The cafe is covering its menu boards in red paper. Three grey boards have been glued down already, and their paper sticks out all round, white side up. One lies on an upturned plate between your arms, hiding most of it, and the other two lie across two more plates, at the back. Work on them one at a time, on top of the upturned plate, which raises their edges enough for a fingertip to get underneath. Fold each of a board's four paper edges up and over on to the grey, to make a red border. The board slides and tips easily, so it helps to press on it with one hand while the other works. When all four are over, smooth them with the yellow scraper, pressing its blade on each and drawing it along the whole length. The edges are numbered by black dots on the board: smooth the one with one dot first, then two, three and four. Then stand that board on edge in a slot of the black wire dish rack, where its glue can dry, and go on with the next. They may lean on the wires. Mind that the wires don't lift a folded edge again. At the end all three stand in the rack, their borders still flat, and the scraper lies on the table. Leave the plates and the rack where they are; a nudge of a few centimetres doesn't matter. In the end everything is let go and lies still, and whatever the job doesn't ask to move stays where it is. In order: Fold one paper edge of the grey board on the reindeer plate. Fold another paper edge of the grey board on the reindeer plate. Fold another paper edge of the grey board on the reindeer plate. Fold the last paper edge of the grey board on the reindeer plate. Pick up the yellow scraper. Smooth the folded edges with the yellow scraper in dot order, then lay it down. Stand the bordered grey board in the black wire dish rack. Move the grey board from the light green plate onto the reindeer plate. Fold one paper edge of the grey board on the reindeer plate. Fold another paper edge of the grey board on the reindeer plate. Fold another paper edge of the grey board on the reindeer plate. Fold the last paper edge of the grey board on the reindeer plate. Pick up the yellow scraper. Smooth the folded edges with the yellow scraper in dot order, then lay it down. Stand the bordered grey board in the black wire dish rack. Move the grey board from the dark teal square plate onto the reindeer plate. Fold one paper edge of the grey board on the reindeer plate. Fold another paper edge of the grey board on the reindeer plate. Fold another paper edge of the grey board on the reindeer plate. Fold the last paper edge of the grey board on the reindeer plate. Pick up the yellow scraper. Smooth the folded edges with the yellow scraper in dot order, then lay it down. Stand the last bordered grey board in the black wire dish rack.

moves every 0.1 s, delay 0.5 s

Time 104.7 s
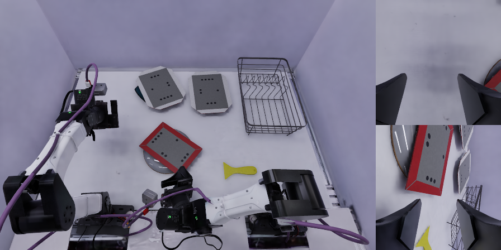C558 R494690322463534586504408538050 L424684371495576565600501507074

R503512501505501500500
R505510501504502500500
R506509502503502500500
R507511502503503500500
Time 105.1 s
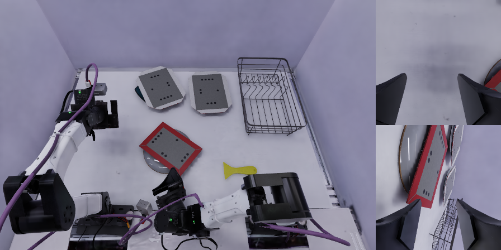C558 R489694322458530586489405528050 L424684371495576565600501507074

R508512502503503499500
R509512502503503499500
R509511502503503499500
R509510502503503499500
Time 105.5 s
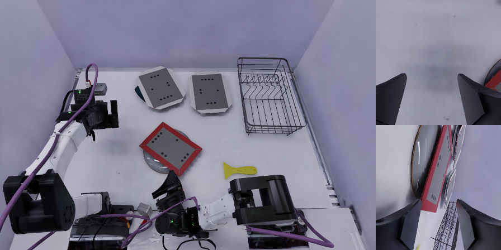C558 R488699322457528586488404526050 L424684371495576565600501507074

R509509502503503499500
R509506502503503498500
R510504502503503498500
R510502502503503498500
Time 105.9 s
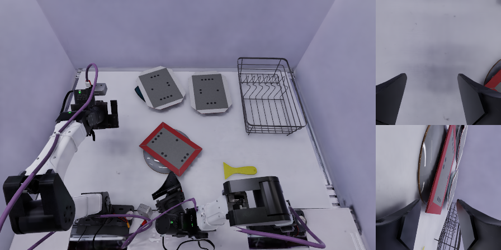C558 R488703322457528586489404526050 L424684371495576565600501507074

R510502502503503498500
R510502502503503498500
R510502502503503498500
R509502502503502498500
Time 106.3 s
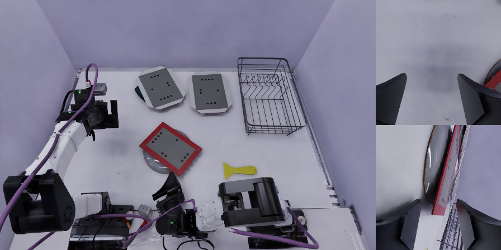C558 R487705322457528586489404526050 L424684371495576565600501507074

R506501501
R502499500
R500498500
hold
hold
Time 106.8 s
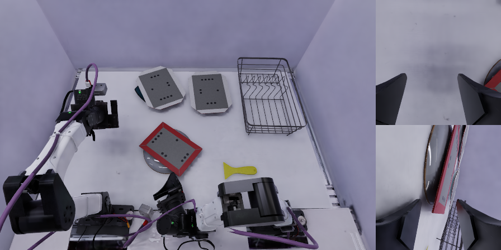C558 R489705322458527587488404524050 L424684371495576565600501507074

hold
hold
R502500507499502501500
R505500514499504501500
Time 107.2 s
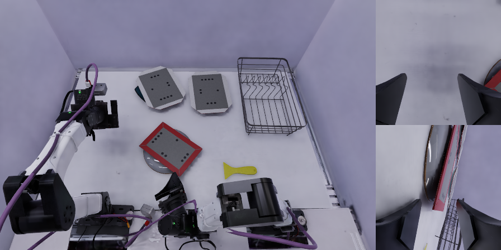C558 R490705323459526587488403523050 L424684371495576565600501507074

R505500513499504501500
R506500516500505501500
R507500517500505501500
R507500517499505501500
R507500515499505500500
R506501514499505500500
R505501512499505500500
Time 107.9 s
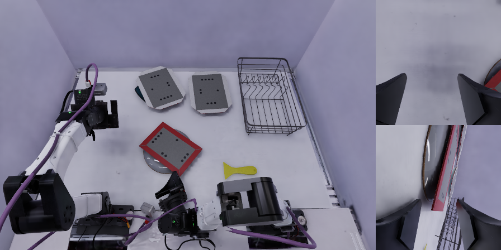C558 R491705324461526588488403523050 L424684371495576565600501507074

R505501513499506500500
R504500514499506500500
R502499513500506500500
R500499510500505501500
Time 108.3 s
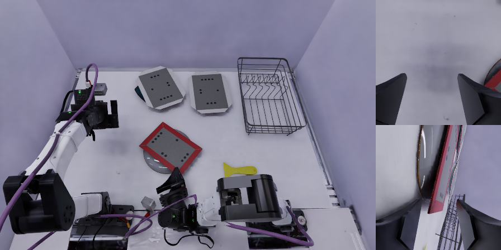C558 R492705328464526590490403523050 L424684371495576565600501507074

R500499507500504501500
R500500505
R500500505
R499500505
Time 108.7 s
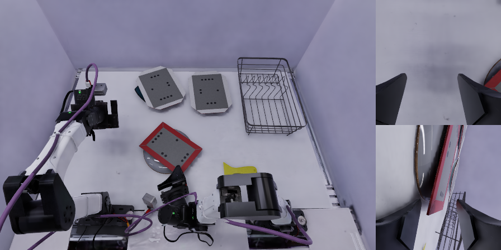C558 R494705330467526591490403524050 L424684371495576565600501507074

R499500505
R501501504
R501501502
hold
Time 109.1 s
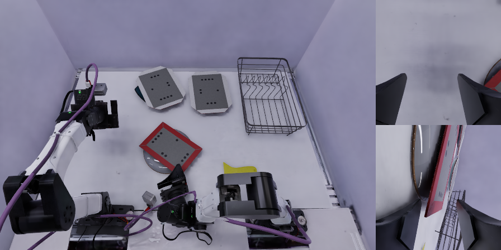C558 R494705331469526591490403524050 L424684371495576565600501507074

hold
hold
hold
R500499499500499500460 L507500503503506503475
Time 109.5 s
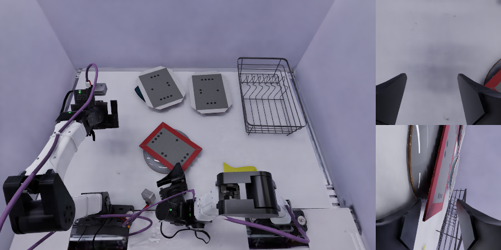C558 R493705332470526592491403524050 L424684371495576565600501507074

R500499499500499500460 L515501507507512506475
R500495500500499500462 L521501510510518509482
R500492500500499500489 L524498513514521510500
R499484499499499500493 L522490517518522511500
R498478499498498500494 L523486520520522511500
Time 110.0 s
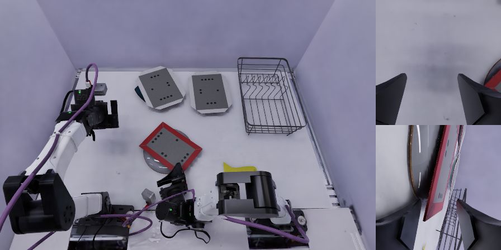C558 R493705332470526592491403524039 L424684371495576565600501507068

R497467499498497500495 L525486520520523511500
R498462498498497500500 L527486520520523510500
R501458500497497499500 L527487518519522509500
R504453503497498500500 L528486517519522508500
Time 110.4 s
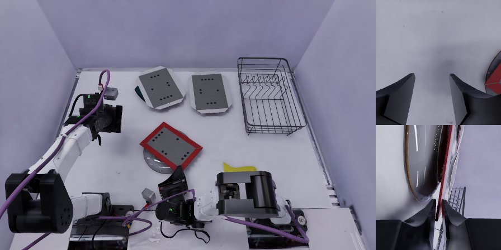C558 R494704333472524593492403523007 L430688371501574567599509489050

R504455504498499503500 L524484516518518506500
R512457510497503508498 L524484514517517506500
R520463515496506512498 L525485513517517506500
R525467518495507513498 L526486512516517506500
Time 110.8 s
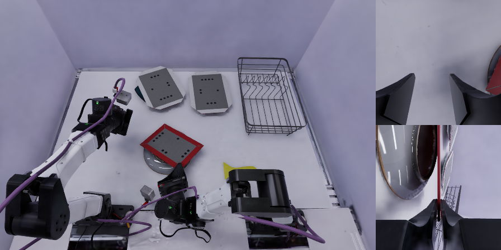C558 R494696333472525593492403523003 L436689374508567574594520472050

R529467520495508516498 L527488511515517505500
R531469520495508517498 L527488510515516505500
R533472520495508516498 L528491510514517505500
R535476521494508516498 L530493508513517506500
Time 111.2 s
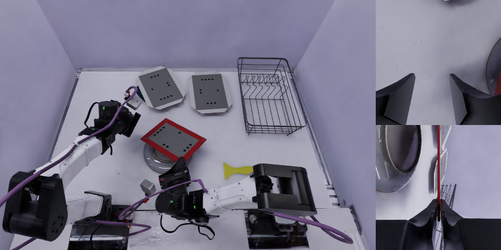C558 R498684335473526593494404526003 L443689376516560579585532458050

R535477521494508515498 L531494508513517506500
R533478521494507515498 L532493508514517506500
R531478521494506515498 L533492508514517505500
R528476522494506516498 L534492508514517505500
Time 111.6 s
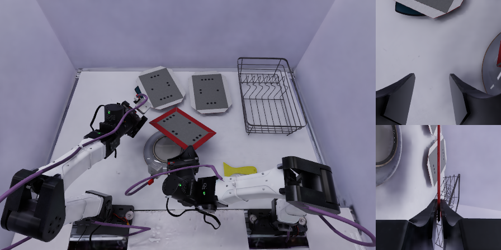C558 R507674343480526594512405529003 L450688378525553581575542449050

R525473522494506518498 L535491507514516505500
R522469524495505519498 L536491507514517505500
R521466524495505521498 L537491506514516505500
R521467524496504520498 L536491506514516505500
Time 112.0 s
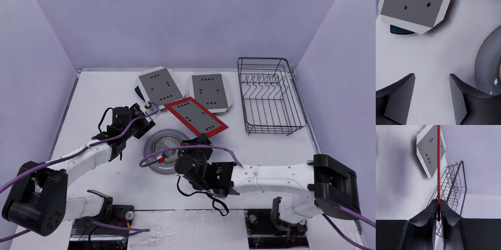C558 R518667351487529595528409531003 L458690379533550580563552442050

R521467524496504521498 L538490507514516505500
R520469524496504521498 L539489508515516505500
R519469524496503521498 L540487509515516504500
R519470524497503521498 L544482511516517504500
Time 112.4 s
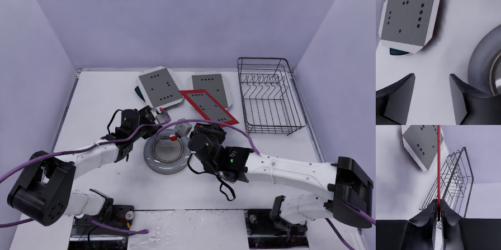C558 R528661360494534594543416533003 L468691380542546578550560438050

R520470523497503522498 L547477513517517503500
R518472522498502521498 L547474514517516502500
R519472522499503522498 L549475514517517502500
R519474524499503522498 L549477513517517502500
